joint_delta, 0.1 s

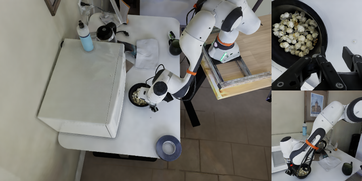R joints 22 42 6 -99 -23 137 30, 590 280 109, 4 -18 -98, -23 95 -19, 38. Camera 782 720 1275, -10 -43 -90, -97 23 0

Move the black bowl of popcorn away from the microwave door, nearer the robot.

R510504493515492481506501
